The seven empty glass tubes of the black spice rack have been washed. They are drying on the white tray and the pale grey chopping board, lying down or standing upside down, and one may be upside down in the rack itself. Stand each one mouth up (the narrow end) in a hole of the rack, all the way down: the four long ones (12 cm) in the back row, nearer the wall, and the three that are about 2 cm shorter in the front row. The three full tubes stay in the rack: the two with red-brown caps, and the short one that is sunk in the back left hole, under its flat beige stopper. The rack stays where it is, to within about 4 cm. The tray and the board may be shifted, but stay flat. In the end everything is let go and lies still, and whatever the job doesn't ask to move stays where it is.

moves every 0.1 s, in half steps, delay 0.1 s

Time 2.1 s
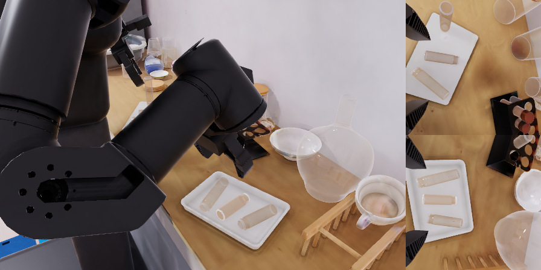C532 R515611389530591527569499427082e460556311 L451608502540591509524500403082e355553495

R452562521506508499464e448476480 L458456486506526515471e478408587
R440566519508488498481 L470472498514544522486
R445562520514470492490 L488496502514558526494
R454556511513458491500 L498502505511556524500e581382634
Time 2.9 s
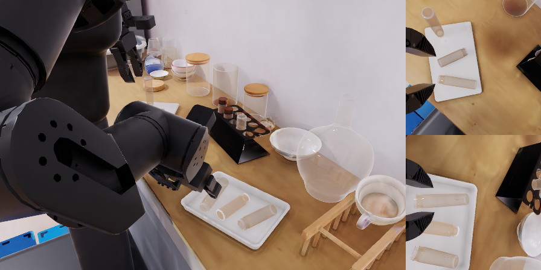C532 R503631395529582550586500449039e460538298 L446603501519598502464509407045e375510533

R496504497 L493508508508534514500e600400517
L499514503506554520500e617418507
L506518511505574527500
L510520510503582526500
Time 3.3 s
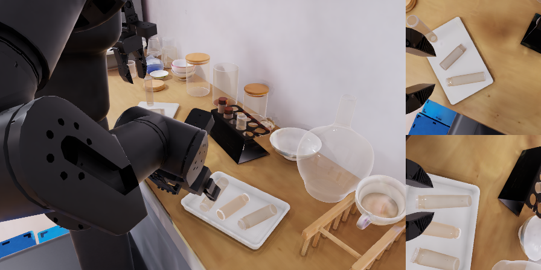C532 R503632395528582550587500451039e461538297 L446606502504600501427504432045e401485536

L511524512500586525500
L507528512495584525500
L509530516492584523500e577476474
L510530522486582521500e564494479
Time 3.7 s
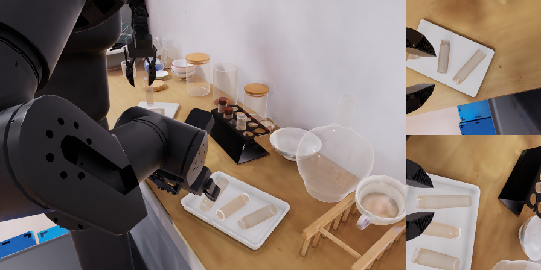C532 R503632395528582550587500451039e461538297 L449610503490600500402490484045e421478533

L511532521483580523500
L514534526482576521500
L517534523478572519500
L520532521475566518500e554562494
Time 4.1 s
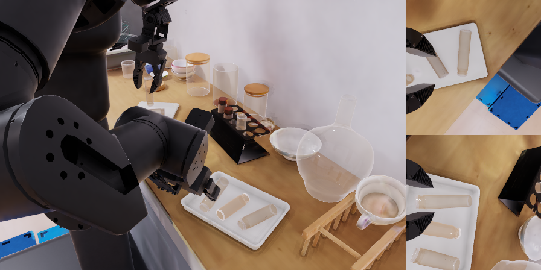C532 R503632395528582550587500451039e461538297 L452617506471596495417478551045e436482528

L522532520473564517500e556574490
L523534517472558515500
L525534516472556515500
L524532515475552516500
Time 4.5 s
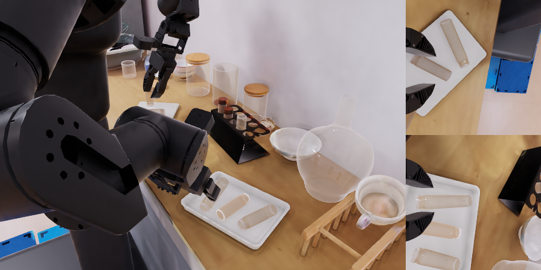C532 R503632395528582550587500451039e461538297 L455622510456590492453485587045e448497524

L522532511475546516500
L521532509475538513500
L519532506479532511500
L516528500488520507500
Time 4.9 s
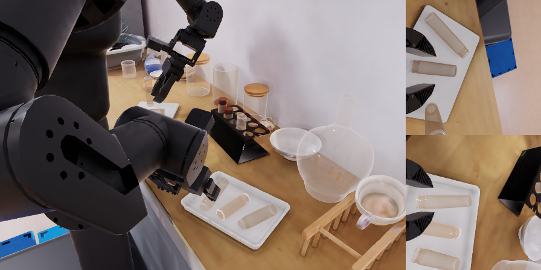C532 R503632395528582550587500451039e461538297 L459628513444583493484498599045e459515515

L512522493494506501500
L504510500
L503504501
hold
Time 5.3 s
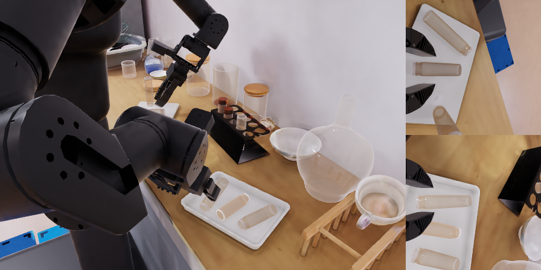C532 R503632395528582550587500451039e461538297 L460631512443582492486500599045e461522510

hold
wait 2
R501508502
R501514502
R502530499
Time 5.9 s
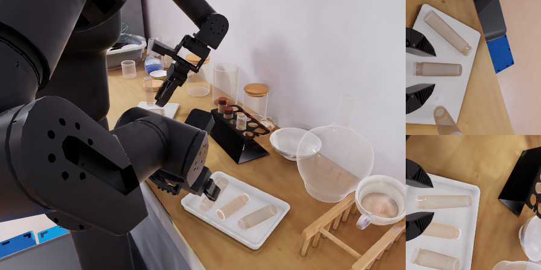C532 R503633395528582550587500451039e461539298 L460631512444582492486501599045e461522510

R502540499
R500542500
R501538502
R500526500
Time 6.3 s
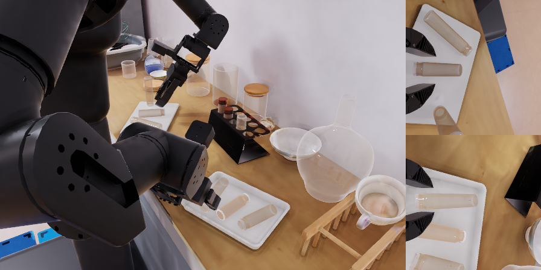C532 R503641395528582550587500451039e461542300 L460631512444582492486501599045e461522510

R500516500
R501506502500500500476
R499502503500500500476
R498502501500500500483
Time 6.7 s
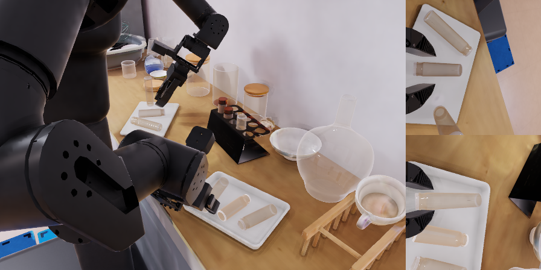C532 R503642395528582550587500451028e461543300 L460631512444582492486501599045e461522510

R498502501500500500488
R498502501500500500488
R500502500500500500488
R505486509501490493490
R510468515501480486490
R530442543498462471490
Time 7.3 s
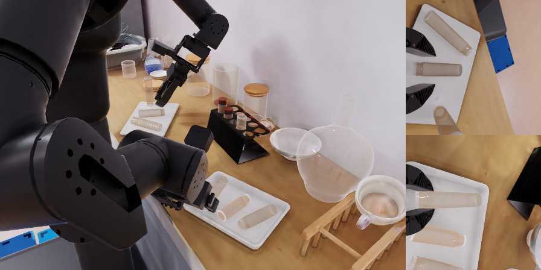C532 R505640397529580552590496457028e465542300 L460631512444582492486501599045e461522510

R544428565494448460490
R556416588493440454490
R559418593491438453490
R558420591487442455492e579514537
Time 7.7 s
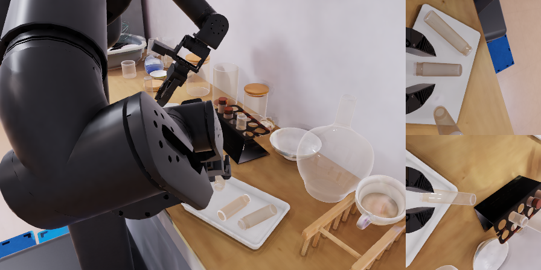C532 R515624412530575560593464499018e481541303 L460631512444582492486501599045e461522510

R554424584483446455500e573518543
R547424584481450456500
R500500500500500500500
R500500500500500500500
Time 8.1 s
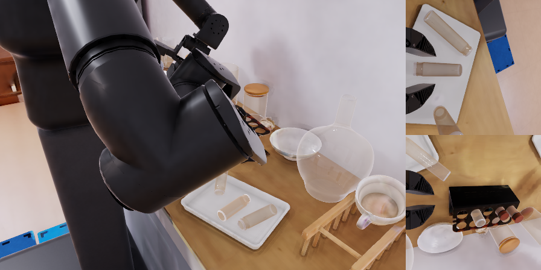C532 R522613425530572562581447523016e493543310 L460631512444582492486501599045e461522510

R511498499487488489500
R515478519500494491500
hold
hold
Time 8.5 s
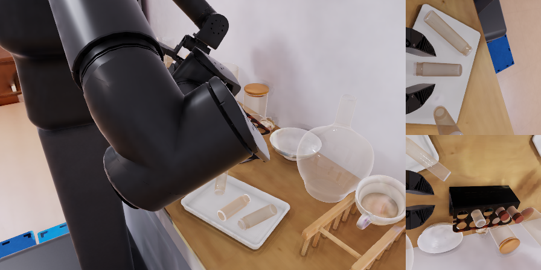C532 R524613425530575559577444531016e493543310 L460631512444582492486501599045e461522510

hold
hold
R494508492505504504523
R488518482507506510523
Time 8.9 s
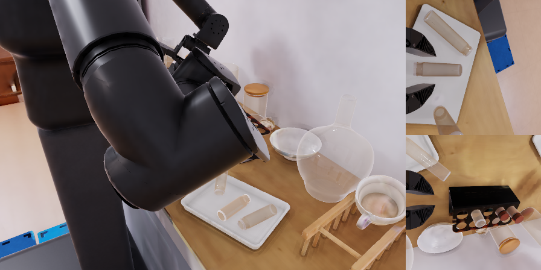C532 R523613425530574561578445528021e493542309 L460631512444582492486501599045e461522510

R479536461514516526517
R474544452521526539506
R475548445524534549500
R475550445529538555500
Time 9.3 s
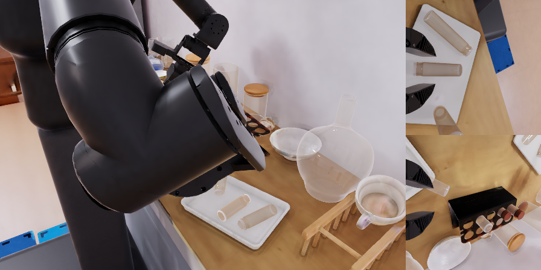C532 R516621418520570569594467507038e488538304 L460631512444582492486501599045e461522510

R484552449527536549500
R487554455522532545500
R491538475515520528500e456524499
R499526485507510512500e469520501
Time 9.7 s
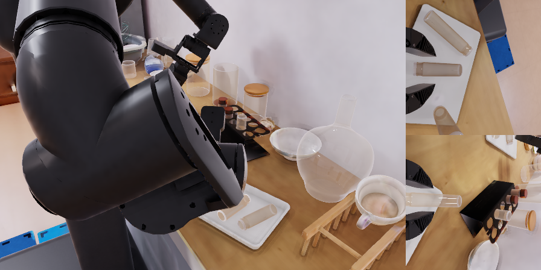C532 R512630410514563576599499483038e481537301 L460631512444582492486501599045e461522510

R503508496503504505500
R504504495
R504500498
hold
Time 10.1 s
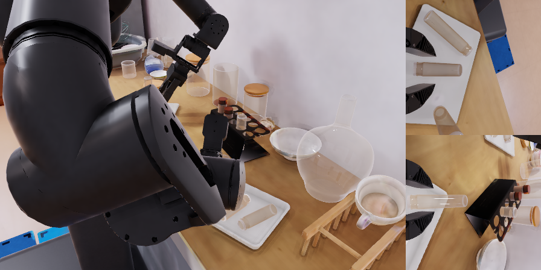C532 R512631410514562577598501481038e478540301 L460631512444582492486501599045e461522510

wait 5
R502508499
R502514499
R499526503502500499500
R500538504
R498540501
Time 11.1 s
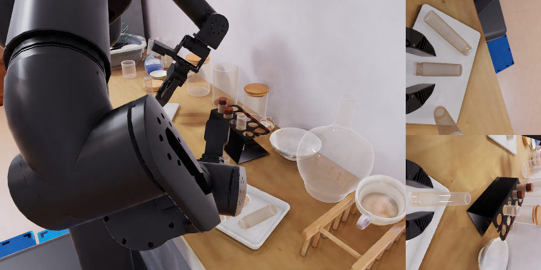C532 R513636410514562577598500481038e477543303 L460631512444582492486501599045e461522510

R499534503
R497522504
R496512502
R498506501501500497477
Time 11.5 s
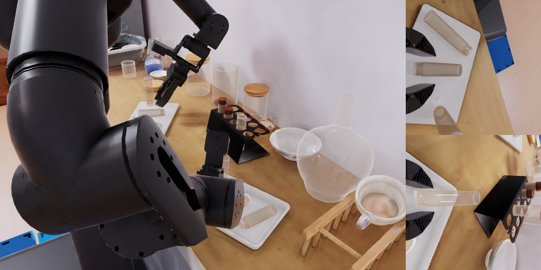C532 R514641410515562577598500481038e475547305 L460631512444582492486501599045e461522510

R496504502502500499477
R496502502500500500483
R496502502500500500488
R496502502500500500488
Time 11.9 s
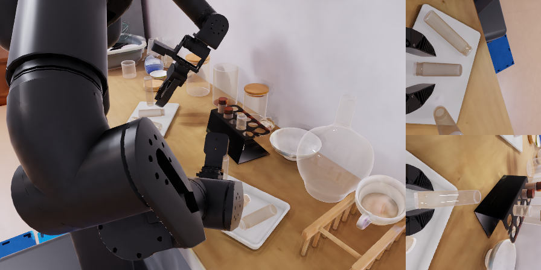C532 R513641410515561577598500481029e475547305 L460631512444582492486501599045e461522510

R496502502500500500488
R507486505498496496490
R518470508497492490490
R548436513491474466490
R569416515488460448490
R583406519486452435490e561448490
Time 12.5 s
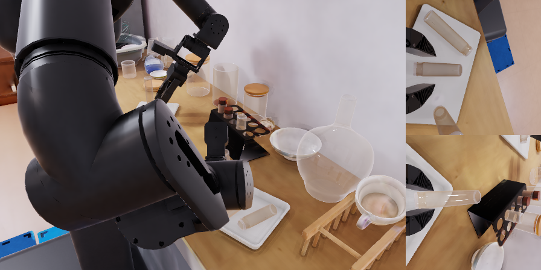C532 R521631412515563576597477499029e482541304 L460631512444582492486501599045e461522510

R576414514483446430490
R569420518482444428490
R563428521482444428490
R548434531483444430490
